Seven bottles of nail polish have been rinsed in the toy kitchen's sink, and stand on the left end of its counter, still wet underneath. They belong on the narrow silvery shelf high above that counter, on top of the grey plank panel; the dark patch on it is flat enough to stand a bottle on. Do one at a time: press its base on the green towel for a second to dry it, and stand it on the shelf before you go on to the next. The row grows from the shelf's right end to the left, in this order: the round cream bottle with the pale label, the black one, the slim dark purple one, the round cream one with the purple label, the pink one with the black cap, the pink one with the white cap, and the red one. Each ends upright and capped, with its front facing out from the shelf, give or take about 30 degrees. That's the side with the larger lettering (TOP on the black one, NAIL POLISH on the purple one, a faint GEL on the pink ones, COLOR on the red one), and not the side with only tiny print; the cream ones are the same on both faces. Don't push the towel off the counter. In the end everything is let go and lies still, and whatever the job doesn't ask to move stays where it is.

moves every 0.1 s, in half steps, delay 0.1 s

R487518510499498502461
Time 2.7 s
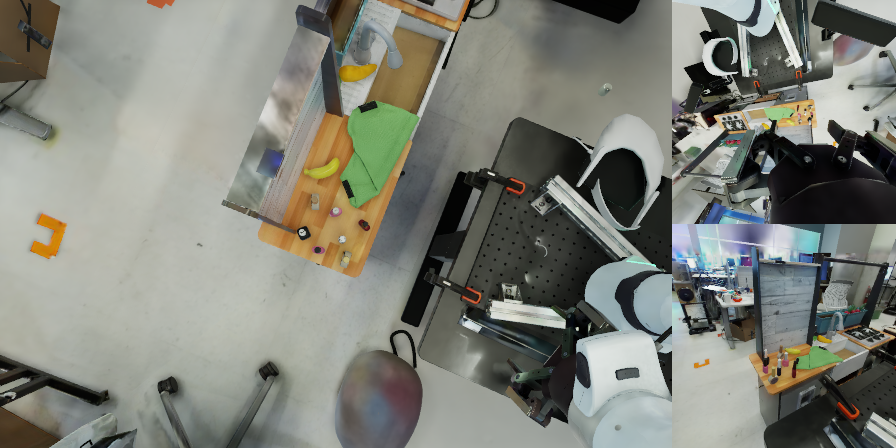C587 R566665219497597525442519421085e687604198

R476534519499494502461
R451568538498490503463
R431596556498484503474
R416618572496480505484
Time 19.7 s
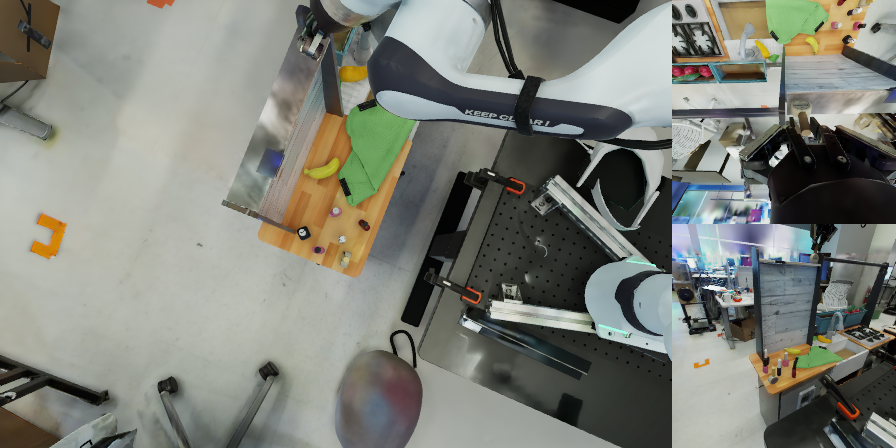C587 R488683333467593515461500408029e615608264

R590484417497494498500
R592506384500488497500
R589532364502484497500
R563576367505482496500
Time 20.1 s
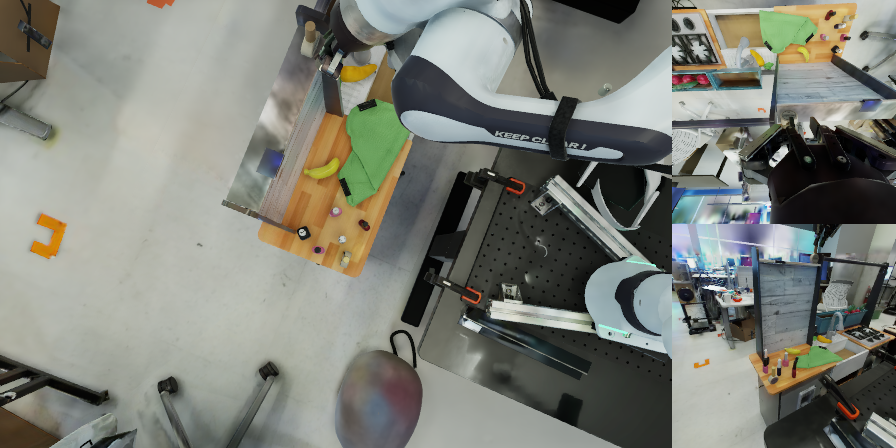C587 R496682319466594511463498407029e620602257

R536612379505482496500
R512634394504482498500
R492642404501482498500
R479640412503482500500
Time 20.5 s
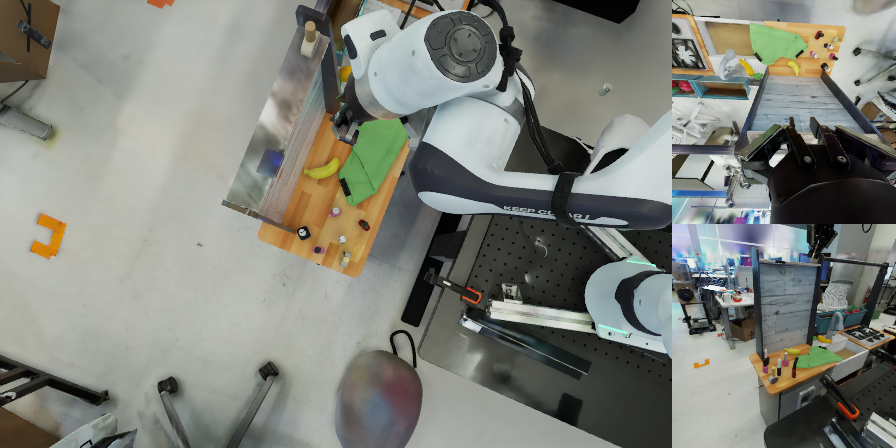C587 R500699300468594509471500404029e622598251

R468640416502484501500
R460642417500486503500
R457644418499486502500
R455646416499486502500
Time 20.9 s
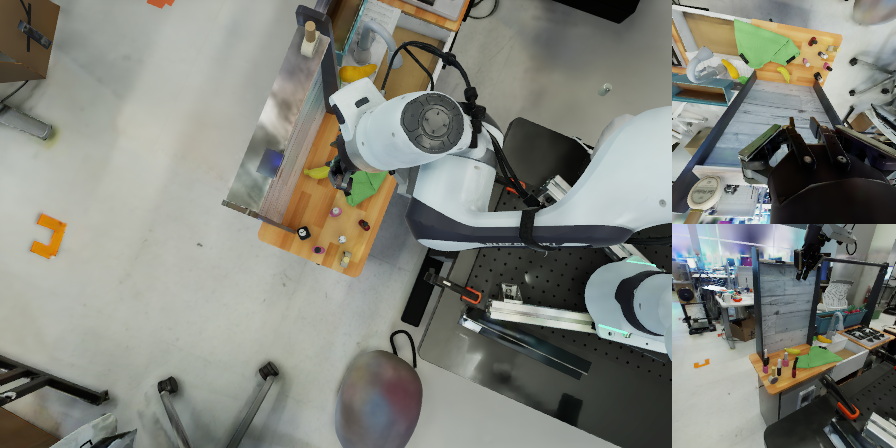C587 R496719286468595507479500402029e615603254

R454646415500486500500
R451646416500486500500
R449644414500484500500
R443646420499484502500
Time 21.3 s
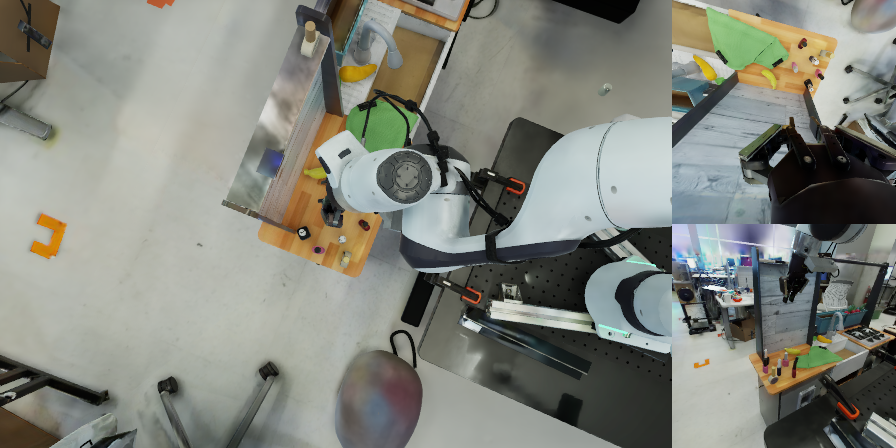C587 R492740271469595505486500401029e603611256

R440648423499484502500
R437656438502486501500
R434662448502486501500
R434658468502486501500
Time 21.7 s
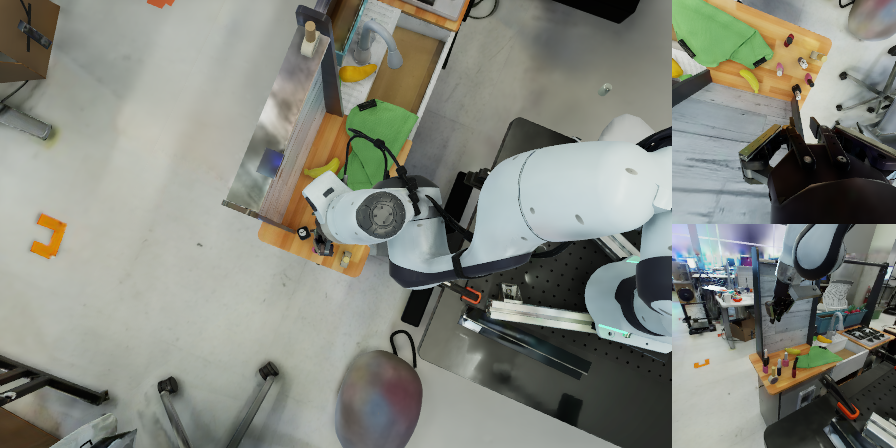C587 R487760259470595502493500400029e590624256

R435652484500486503500
R442632501500488503500
R447616510502488504500
R459588514502488504500
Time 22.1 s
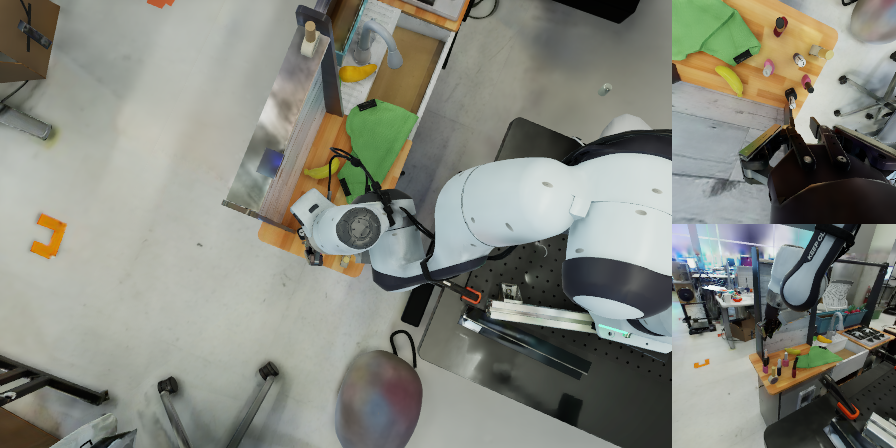C587 R481779256471596499497498400029e581638256

R468568513505488504500
R477546510505490504500
R482530507505490504500
R486520505503492502500
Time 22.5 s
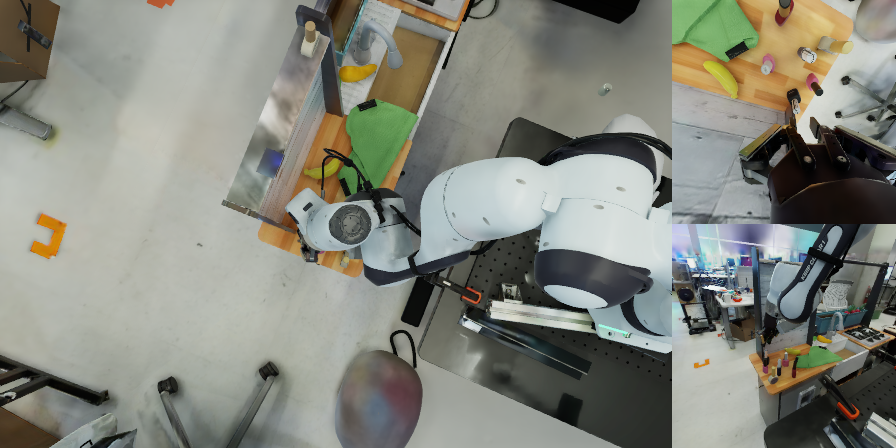C587 R479786257470595499498498400029e578646257

R489516504503492502500
R492514504503492502500
R492516504503492502500
R493516502503492502500
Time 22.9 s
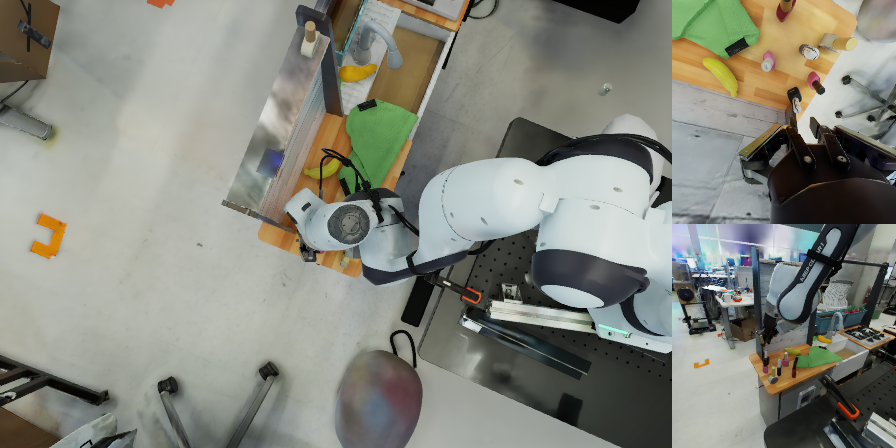C587 R478786257470595499500499400029e578647257

R496512502
R497508500
hold
hold
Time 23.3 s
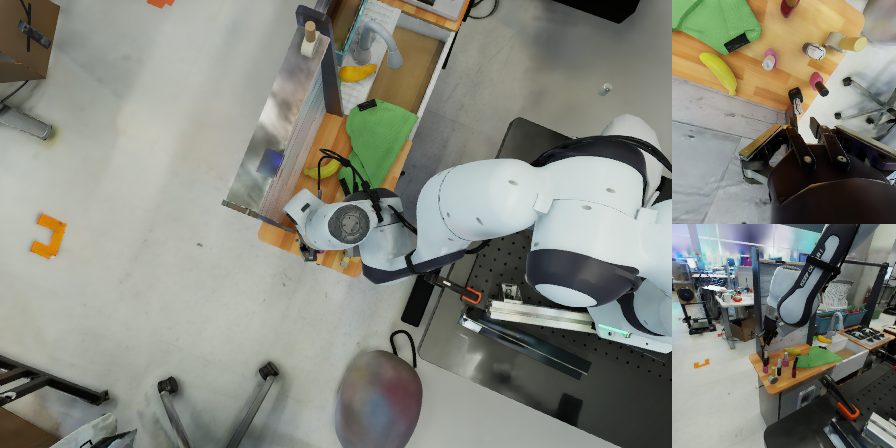C587 R477788257469595499502500400029e577649257

R499496502
R502496501
R503496500
R503498500
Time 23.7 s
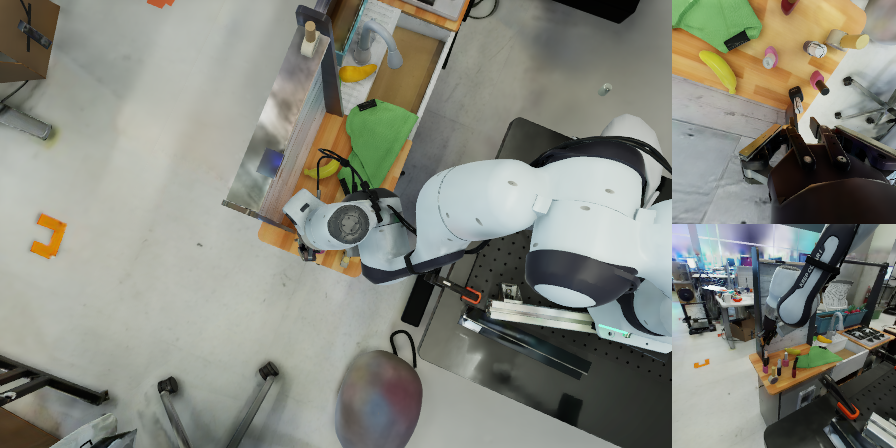C587 R477788258469595499502500400029e577649257

R503498500
R503498500
R503498500
R503498500
R503498500
R503498500
R503498500
R503498500
R503498500
R503498500
R500512500500502497507
R499528502500502497507
R499544502500502497506
R496558502
R494566501
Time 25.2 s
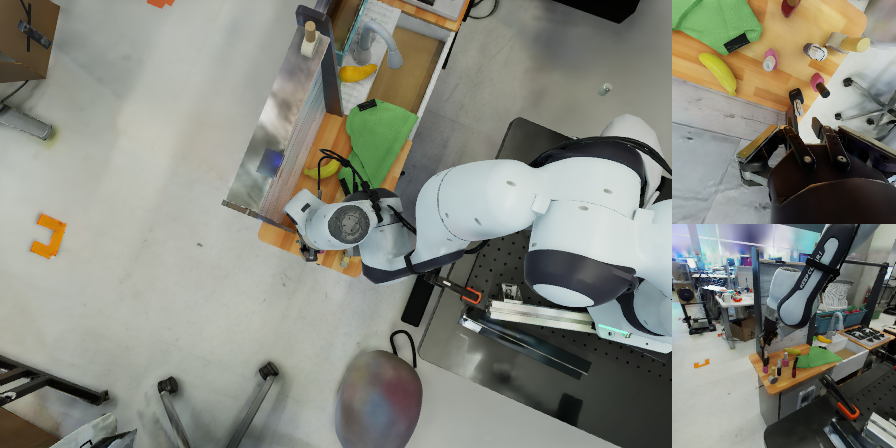C587 R478791258470595499502500400036e576651257

R490568500
R490558500
R489548502
R487534500
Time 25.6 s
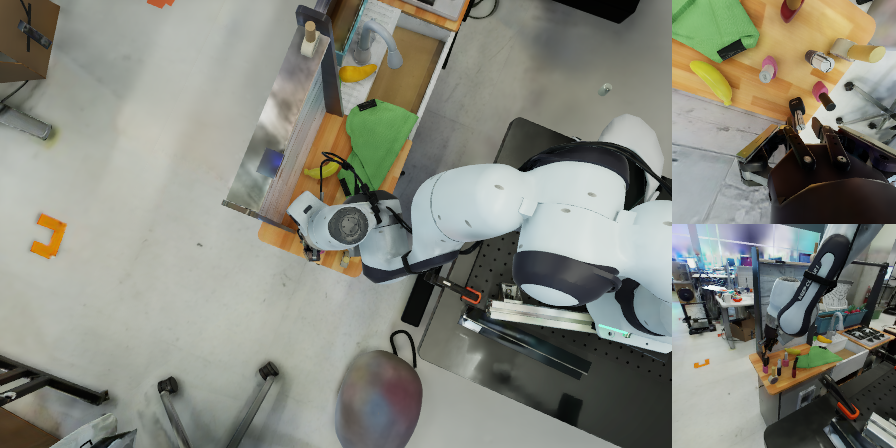C587 R480798257471596499502500400036e575655257

R484522501
R484514501
R484512501
R484512501
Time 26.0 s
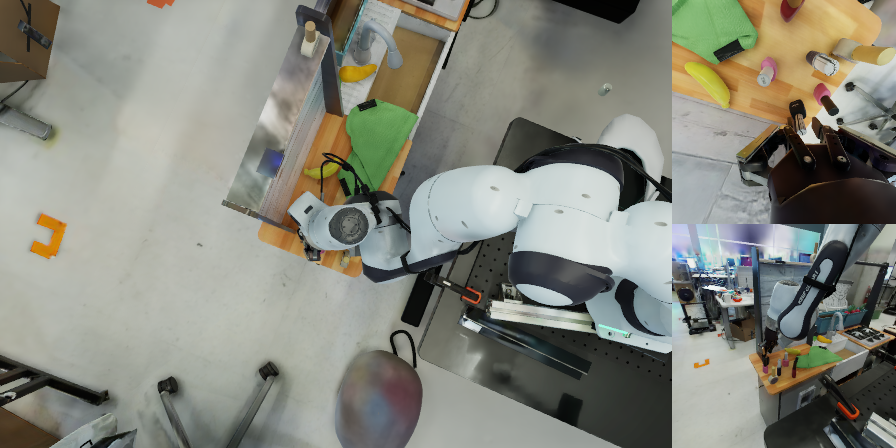C587 R479799258471596500502500400036e575657256

R487512500
R488512499
R493510500
R496506499
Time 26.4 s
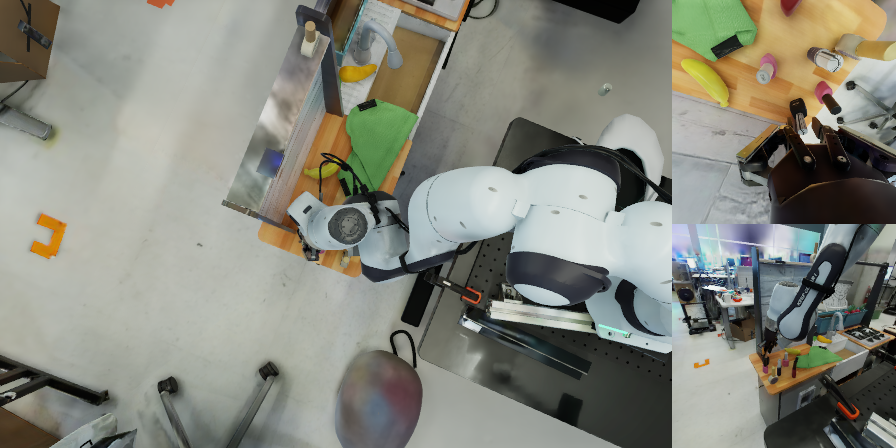C587 R478800258470595499502500400036e574659256

hold
hold
hold
hold
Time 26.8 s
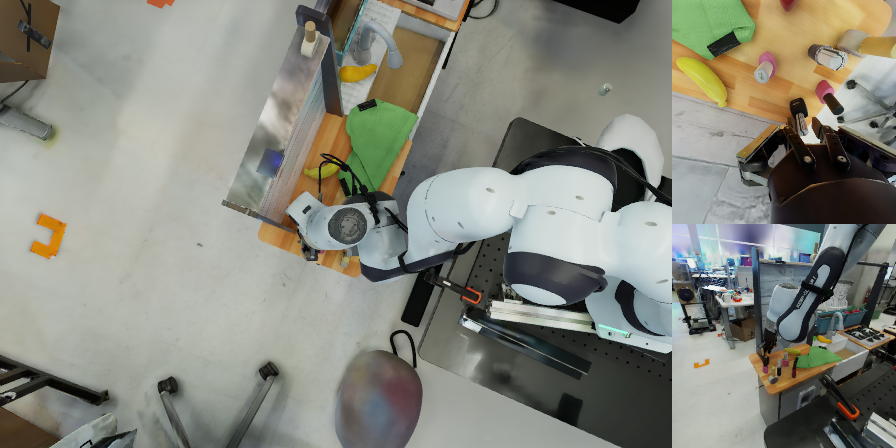C587 R478801258469595499502500400036e574660256

hold
hold
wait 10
R503498500500500500464
R503498500500500500464
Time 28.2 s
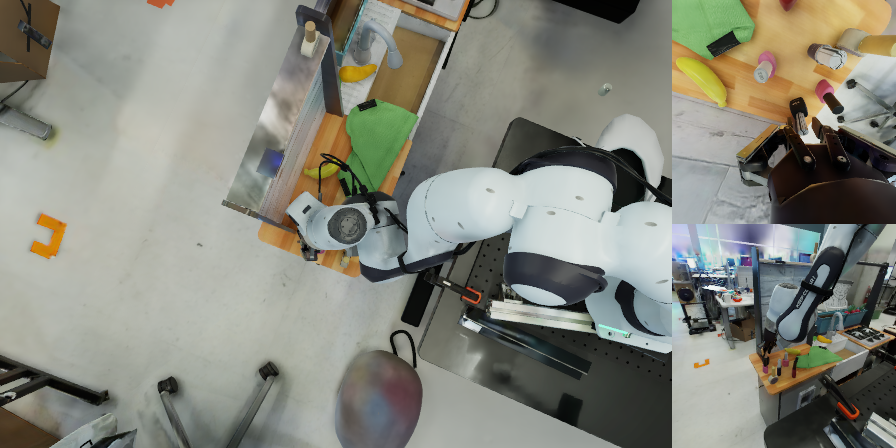C587 R478801258470595499501500400034e574660256

R503498500500500500467
R500498500500500500477
R500498500500500500485
R500498500500500500485
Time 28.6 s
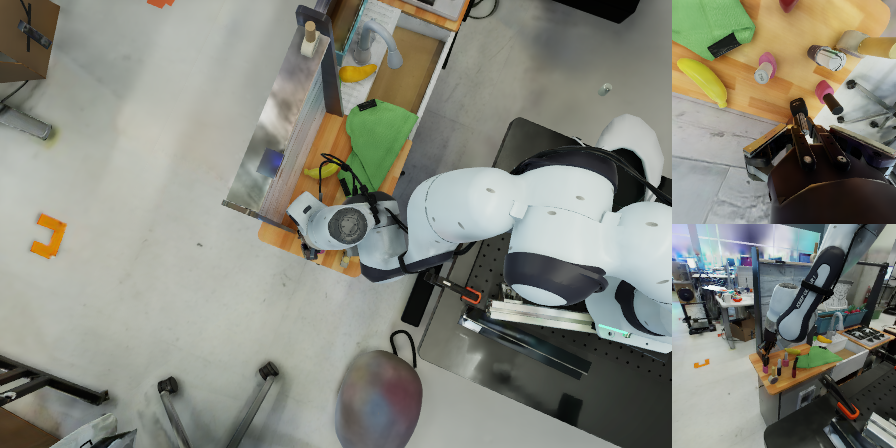C587 R478801258470595499502500400015e574658256

R500498500500500500485
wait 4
R506476499
R511452498
R511404498
R511364498
R527348520500506500490
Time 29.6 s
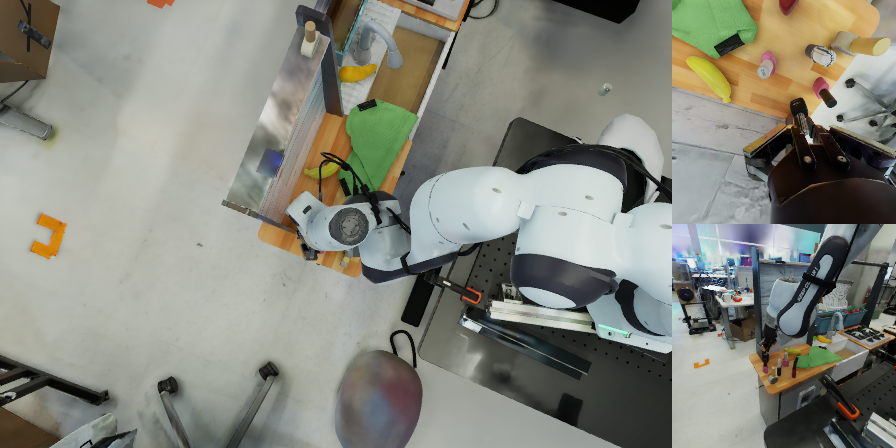C587 R477792258468595500501501400015e576651256

R546348539500514497490
R580406577498526496490
R602464604496538495490
R620512620496544495490
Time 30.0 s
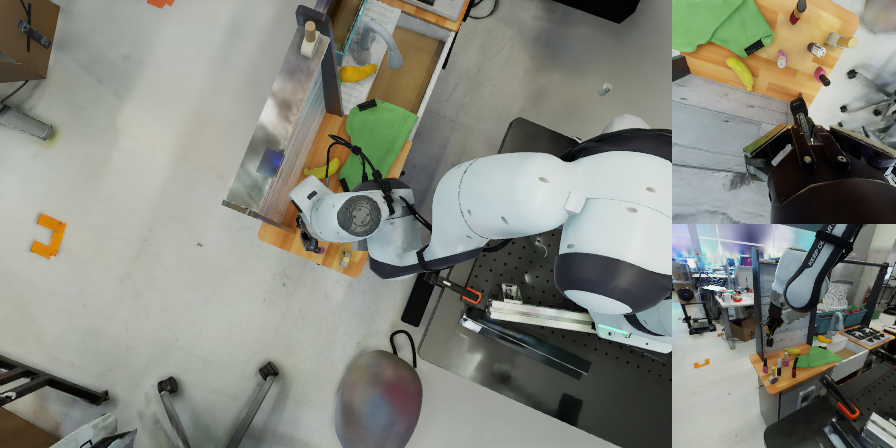C587 R483774268468595504490501401015e582636257

R621536626497546498490
R614544621496546499490
R605544619497546500490
R576564589496536502490
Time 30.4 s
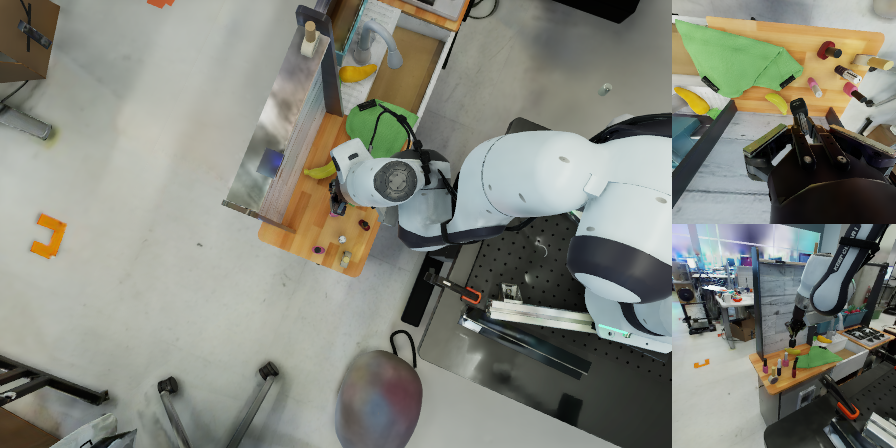C587 R503779289472595512465501406015e585634260

R549588562498524503490
R519602524498512503490
R500610503
R486596495
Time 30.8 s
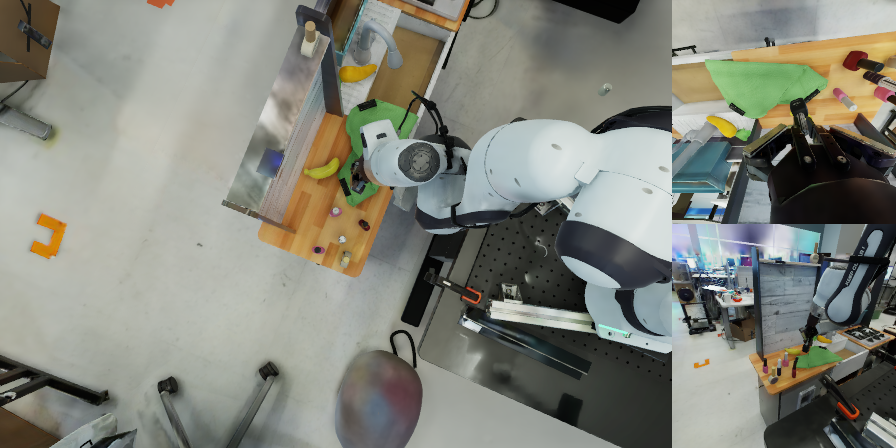C587 R513789297474596514455501411015e584638263

R480580493
R481564496
R485554496
R484540498
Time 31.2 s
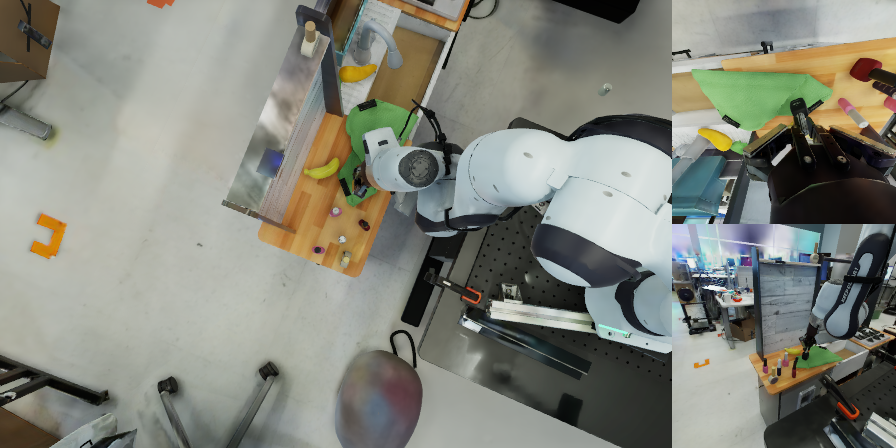C587 R513797296474596514454500411015e581645262

R483532500
R481524498
R480522500
R483520500
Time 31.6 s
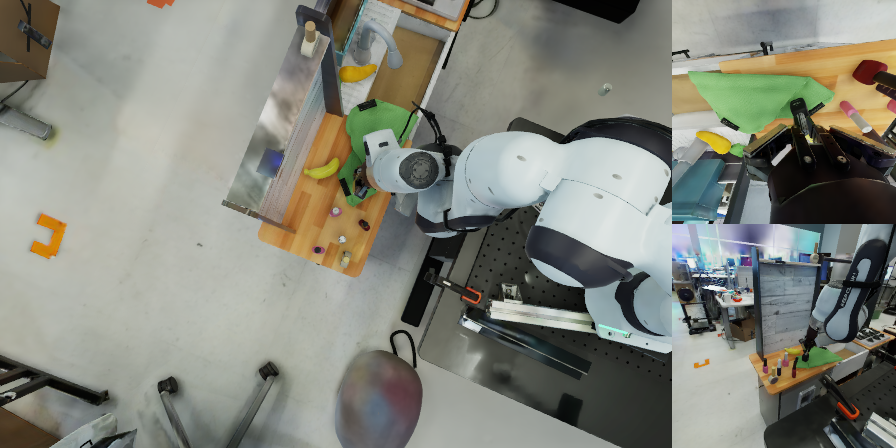C587 R513799296474595514454500411015e580647262

R483522500
R484520498
R488516499
R494514498
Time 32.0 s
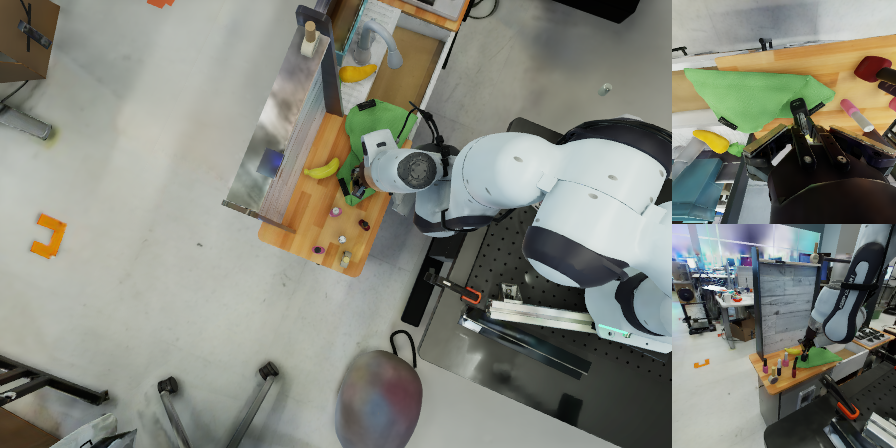C587 R511800296472595514455500411015e580648262

R498514496
R501514496
R501514496
R501514496
